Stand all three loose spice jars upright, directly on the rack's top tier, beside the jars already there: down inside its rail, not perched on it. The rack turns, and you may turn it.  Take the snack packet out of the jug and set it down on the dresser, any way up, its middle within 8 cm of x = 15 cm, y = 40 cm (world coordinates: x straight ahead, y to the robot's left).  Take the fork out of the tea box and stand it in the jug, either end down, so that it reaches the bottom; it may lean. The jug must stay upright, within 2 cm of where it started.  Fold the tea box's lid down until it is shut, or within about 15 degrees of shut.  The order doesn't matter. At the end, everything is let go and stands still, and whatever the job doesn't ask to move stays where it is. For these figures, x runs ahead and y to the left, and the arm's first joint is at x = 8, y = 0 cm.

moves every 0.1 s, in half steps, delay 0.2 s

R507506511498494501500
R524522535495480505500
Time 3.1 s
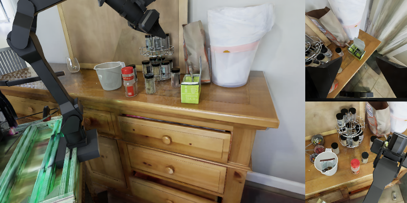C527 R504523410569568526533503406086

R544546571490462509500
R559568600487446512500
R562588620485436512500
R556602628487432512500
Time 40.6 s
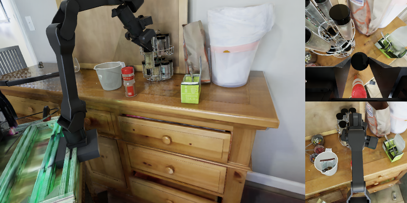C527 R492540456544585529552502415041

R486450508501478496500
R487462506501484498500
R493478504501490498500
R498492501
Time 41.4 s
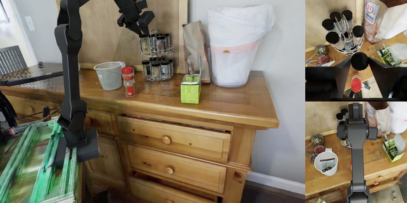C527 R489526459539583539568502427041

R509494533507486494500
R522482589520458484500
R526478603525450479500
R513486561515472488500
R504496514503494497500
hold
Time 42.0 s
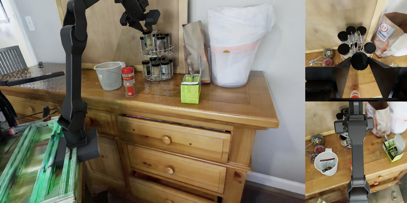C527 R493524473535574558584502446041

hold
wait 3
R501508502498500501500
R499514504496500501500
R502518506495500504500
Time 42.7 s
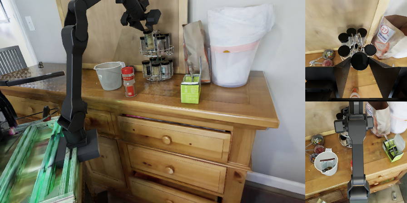C527 R493524474535574558584503446041

R504514505
R503512503497500503500
R501514504
R501510502496500501500
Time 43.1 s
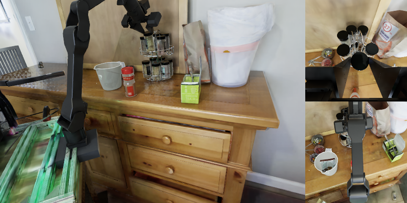C527 R493526474534576556584502446041

R501510504
R501508504
R501510502499500502500
R502508501
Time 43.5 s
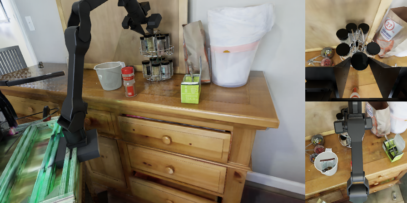C527 R493528475533577555584502446041

R501508502496500501500
R501510504
R501508504497500503500
R502508501
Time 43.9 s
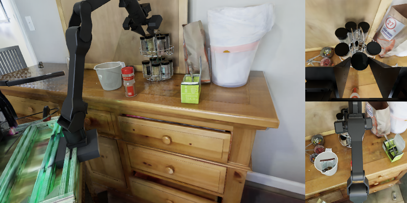C527 R494530475532578554584502446041

R501508502
R502510501496500501500
R503510503
R501506502
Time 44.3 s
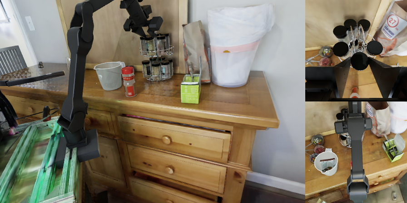C527 R494532476531579552584502446041

R500504500
hold
hold
hold
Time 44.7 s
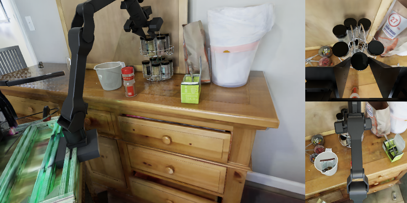C527 R494532476531580552584502446041

R500502500499500502514
R501500502500500500513
R500500500500500500507
hold
hold
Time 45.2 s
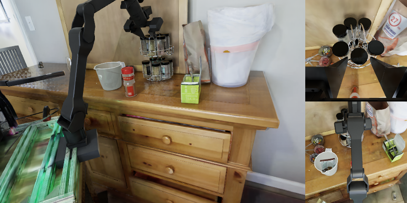C527 R494532476531580552584502446053

hold
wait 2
R496490495
R492482488503500497500
R489478484
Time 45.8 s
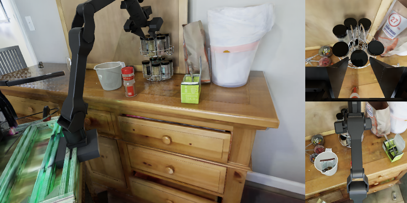C527 R494532476531580552584502446053

R489476484505500496500
R491480488
R492482488503500497500
R492478486503500497500
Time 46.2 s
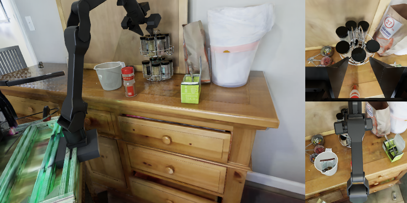C527 R492528473533578553584502446053

R489478484505500496500
R489476484
R491482488503500497500
R494490493
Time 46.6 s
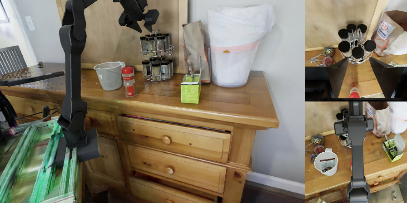C527 R491523470534576556584502446053

hold
hold
hold
hold
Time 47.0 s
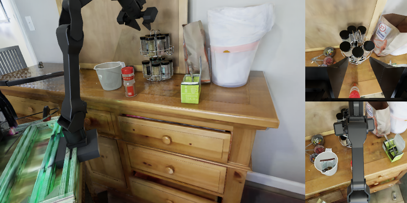C527 R490522469535575557584501446053

R498502501498498501500
R493506504495492497500
R484514509490484492500
R471522514485474490500
R461528517480466489500
R455534518475460486500
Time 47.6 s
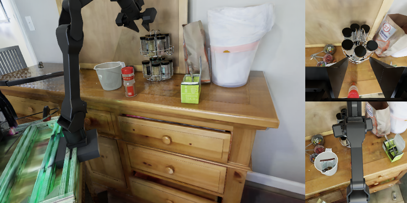C527 R487524470533576556588496453053

R449540518472454483500
R445542517472448481500
R440544514470442481500
R435544512470438481500
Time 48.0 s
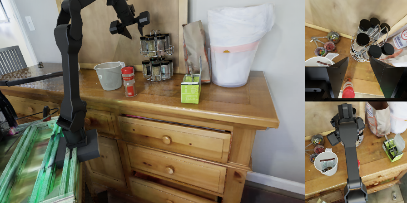C527 R479529473526581552596483478053

R432546510469436479500
R431550506472434481500
R432546502472434481500
R432542500474434482500
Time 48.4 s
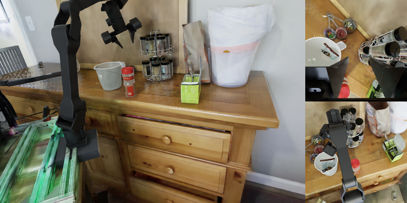C527 R464539476515589543590470530053

R435540497475436484500
R440538494477438485500
R446534492480444487500
R452530490482448488500
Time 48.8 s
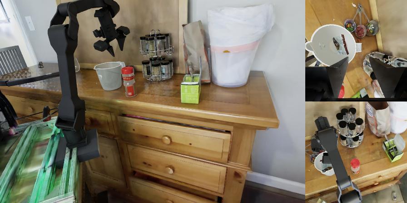C527 R451548476508594532563470572053

R460526490485456490500
R466520491488464493500
R476514494493474496500
R486508495495484497500
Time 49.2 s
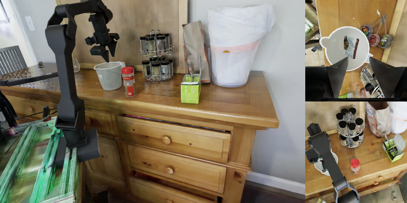C527 R442553474505597524532476592053

R495502497498494499500
hold
hold
hold
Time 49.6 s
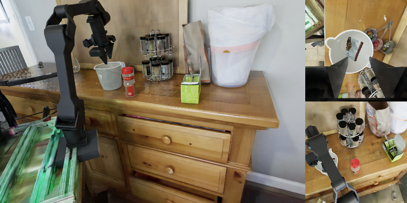C527 R439555473505598521523478595053

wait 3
R501512504498506501495
R504524505496512501495
R505530505494516502491
R506530507495518504495
R503518503497510503495
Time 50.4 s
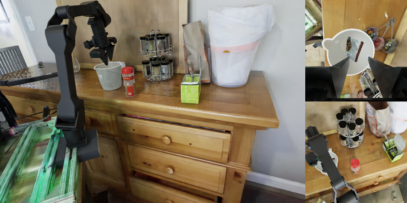C527 R440557474505598519528480594043

R503518503496510501495
R503520503496512501500
R504524505494514502500
R504522505494512502500
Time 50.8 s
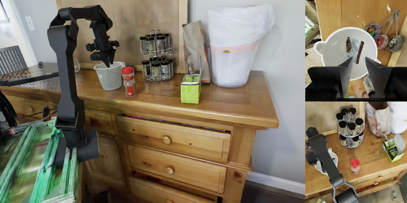C527 R440561474505599516535483592031

R503520503497510503500
R502514501499508502500
R500512500
R497512497498504501500
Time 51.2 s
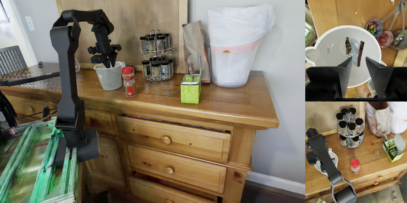C527 R441566475506599512543487589034

R499514496
R497512497496502501500
R497512497
R499508498
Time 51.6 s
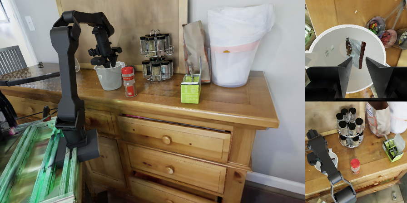C527 R441568475505599511546488588034

R499510496498502501500
R499508496
R499508498499502502500
R499508498
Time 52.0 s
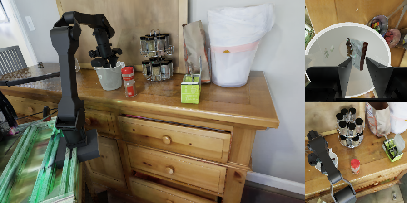C527 R441570474505599509546489588034

R499508496498502501500
R499510496
R497508497
R498508499498502501500
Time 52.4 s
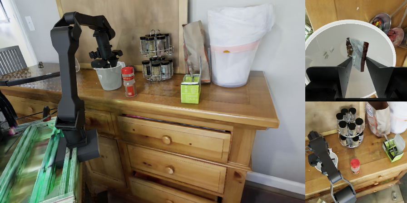C527 R440572474505600508548491587034

R499508498
R499508498
R499506498
hold
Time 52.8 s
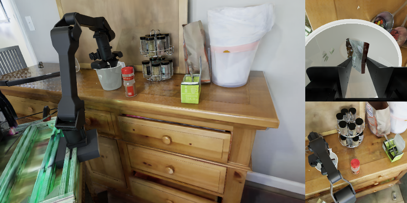C527 R440574474505600507548492587034

hold
hold
R500498500501502502495
R499500498499502502495
R500498500500500500492
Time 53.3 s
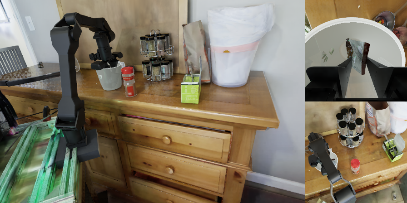C527 R440574473505600507548492587034

R500500500500500500492
R498502501500500500492
R500500500500500500492
R500500500500500500493
